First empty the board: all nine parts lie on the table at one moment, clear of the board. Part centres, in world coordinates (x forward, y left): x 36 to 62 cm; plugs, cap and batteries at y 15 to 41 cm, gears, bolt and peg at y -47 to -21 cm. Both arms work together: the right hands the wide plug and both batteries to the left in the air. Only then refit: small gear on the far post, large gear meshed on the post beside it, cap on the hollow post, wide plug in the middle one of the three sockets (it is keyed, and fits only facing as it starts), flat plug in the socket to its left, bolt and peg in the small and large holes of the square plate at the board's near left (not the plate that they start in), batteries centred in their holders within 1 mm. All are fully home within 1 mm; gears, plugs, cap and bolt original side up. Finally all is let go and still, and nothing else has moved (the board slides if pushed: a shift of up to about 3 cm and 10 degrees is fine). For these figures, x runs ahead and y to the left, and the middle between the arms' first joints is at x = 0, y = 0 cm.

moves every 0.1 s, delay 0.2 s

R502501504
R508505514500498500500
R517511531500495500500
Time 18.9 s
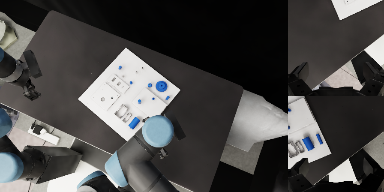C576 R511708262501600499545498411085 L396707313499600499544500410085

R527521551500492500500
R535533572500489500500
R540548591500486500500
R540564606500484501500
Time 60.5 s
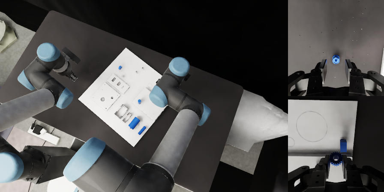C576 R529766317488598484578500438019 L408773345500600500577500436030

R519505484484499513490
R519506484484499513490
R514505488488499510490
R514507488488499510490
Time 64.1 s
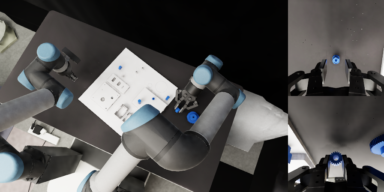C576 R545777302454566440579500439020 L408773345500600500577500436030

R501504499
R501504499
R501503500
R500503500
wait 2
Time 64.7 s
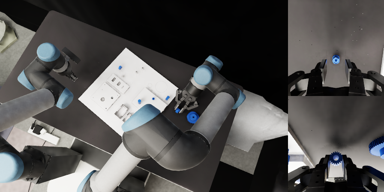C576 R546777302453565440579500439020 L408773345500600500577500436030

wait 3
R500500500
R500501500
R500502500
R500503500
R500503500
R499504500
R499504499
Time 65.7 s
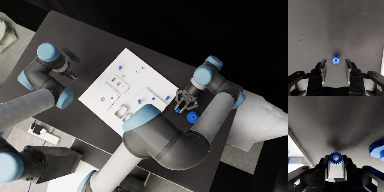C576 R546778302454565440579500439020 L408773345500600500577500436030

R499504499
R499504499
R499503499
R499502499
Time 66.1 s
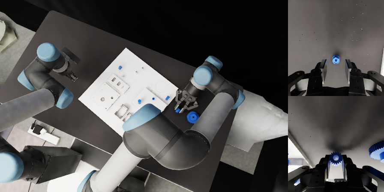C576 R546779302454565440579500439020 L408773345500600500577500436030

R499502499
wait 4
R499501499499500501517
R499501499499500501517
R499501499499500501517
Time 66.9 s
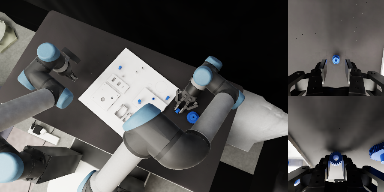C576 R546779302454565440579500439020 L408773345500600500577500436030

R500501500499500500517
R499497499506500495516
R499493499513500490500
R498490498519500486500
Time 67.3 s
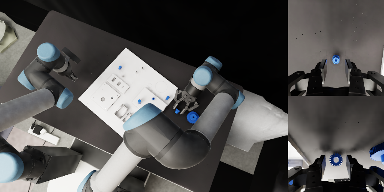C576 R546780302453565440579500439036 L408773345500600500577500436030

R498487497523500482500
R498487497525500481500
R498486497526500480500
R498487497527500480500
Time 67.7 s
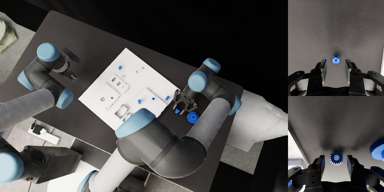C576 R545778301462578451579500439036 L408773345500600500577500436030

R498487497527500479500
R498489496527500479500
R498491496527501479500
R497493496527501479500
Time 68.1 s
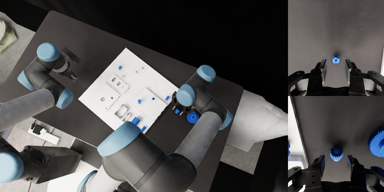C576 R544776301476592469580500439036 L408773345500600500577500436030

R497494496526501480500
R498494497521500484500
R498495497520500485500
R499495498519500486500
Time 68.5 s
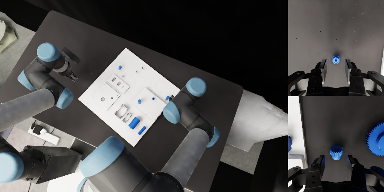C576 R544776300492599490579500439036 L408773345500600500577500436030

R499495498517500487500
R499495498517500487500
R499495498516500488500
R499496498516500488500
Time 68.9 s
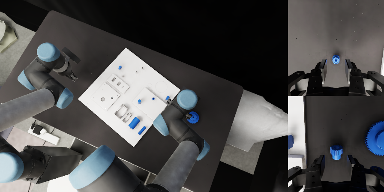C576 R543776299503600504579500439036 L408773345500600500577500436030

R499496498514500489500
R499496498514500490500
R499496499513500490500
R499496499514500490500
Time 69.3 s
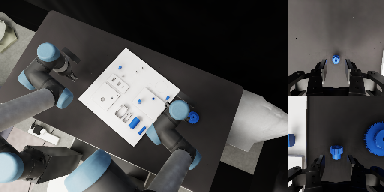C576 R543776298512598516579500439036 L408773345500600500577500436030

R499496499514500490500
R499496498514500489500
R499497498514500489500
R499497498514500489500
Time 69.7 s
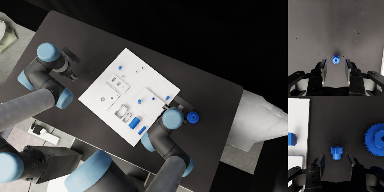C576 R542775298520594527579501439036 L408773345500600500577500436030

R499498498513500490500
R500498498510500492500
R500498499507500495500
R500498499504500497500
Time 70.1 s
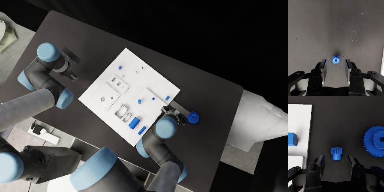C576 R542775298528589537579500439036 L408773345500600500577500436030

hold
hold
hold
hold
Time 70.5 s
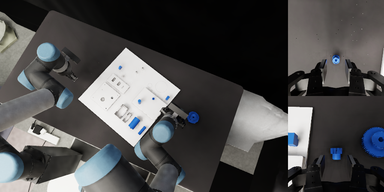C576 R542775297530587539579500439036 L408773345500600500577500436030

hold
hold
hold
R501501502
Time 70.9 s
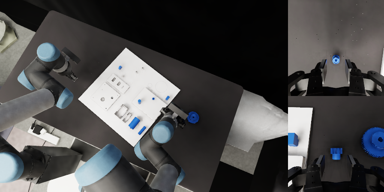C576 R542775297530587540579500439036 L408773345500600500577500436030

R502503503
R503505504
R504506504
R504506504
R503506504
R503505504
R503505504
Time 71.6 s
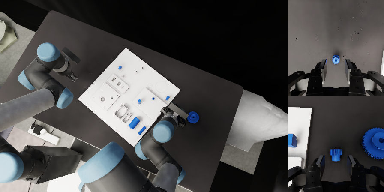C576 R543776298530587540579500439036 L408773345500600500577500436030

R503505504
R503504504
R502504504
R502504504
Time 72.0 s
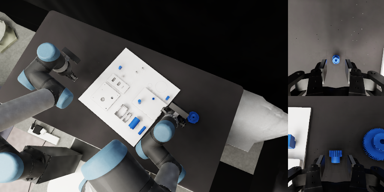C576 R543777299530587540579500439036 L408773345500600500577500436030

R502504504
R502503504
R502503503
R502503503
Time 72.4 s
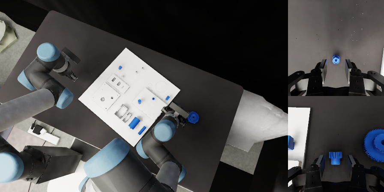C576 R544778299530587540579500439036 L408773345500600500577500436030

R501503503
R501503502
R501503502
R501503502
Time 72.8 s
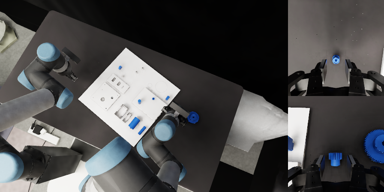C576 R544779300530587540579500439036 L408773345500600500577500436030

R500503502
R500502502
R500502501
hold
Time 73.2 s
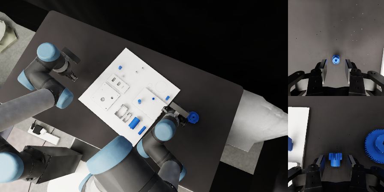C576 R544779300530587540579500439036 L408773345500600500577500436030

hold
hold
hold
R500500501500500500464
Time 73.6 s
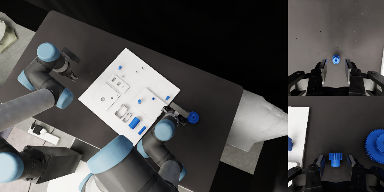C576 R544780300530587540579500439036 L408773345500600500577500436030

R500499501500500500464
R500499500500500500464
hold
R500500500500500500472
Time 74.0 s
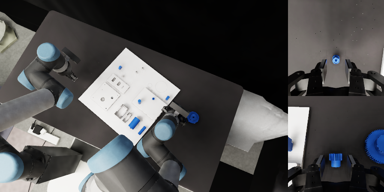C576 R544780300530587540579500439028 L408773345500600500577500436030

R500500500500500500481
R500494500500500500481
R500488500500499500481
R500486500
R500488500
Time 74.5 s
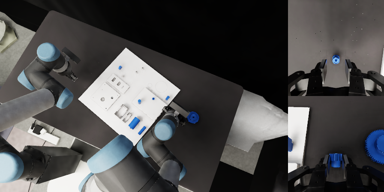C576 R544779300530587540579500439020 L408773345500600500577500436030

R501491500
R501494500
R501496500
R501497500
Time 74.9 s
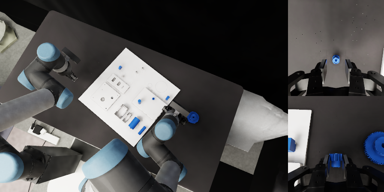C576 R544777300530587540580500440020 L408773345500600500577500436030

R501498500
hold
hold
hold
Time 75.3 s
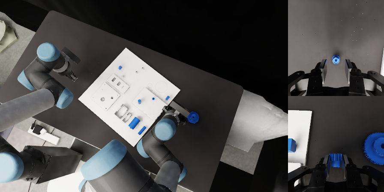C576 R544776300530587540580500440020 L408773345500600500577500436030

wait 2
R500500500494500505490
R500499501488500509490
R500499501482500513490
R500498501479500516490
R500498501477500517490
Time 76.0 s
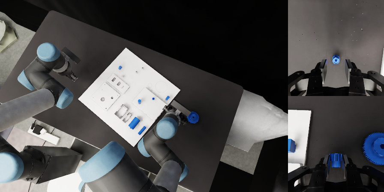C576 R545776300526590535580501440020 L408773345500600500577500436030

R499497501476500518490
R499497501475500518490
R499497501475500518490
R499498501475500518490
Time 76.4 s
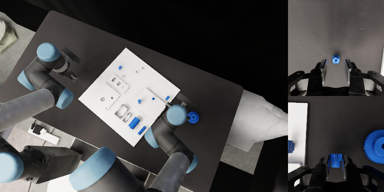C576 R545776300512598517580501440020 L408773345500600500577500436030

R499499500475500519490
R499500500475500519490
R499501500475500519490
R499501501475500519490
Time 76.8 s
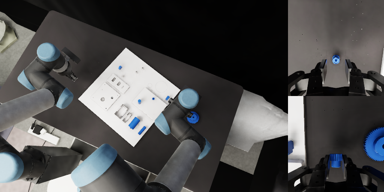C576 R545775301497600497580501439020 L408773345500600500577500436030

R499502501475500519490
R499503501474499519490
R499503501474499519490
R499504500475499518490
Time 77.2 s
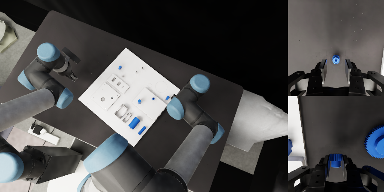C576 R545775301481595477579501439020 L408773345500600500577500436030

R499504500476499517490
R499504500481500514490
R499504500482500513490
R499504501483500513490
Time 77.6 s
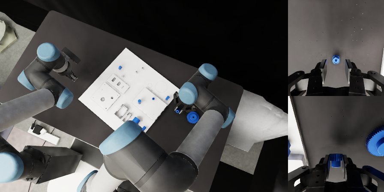C576 R545776301468585459580500440020 L408773345500600500577500436030

R499504501483500512490
R498505501483499512490
R498505500483499512490
R498505500484499512490
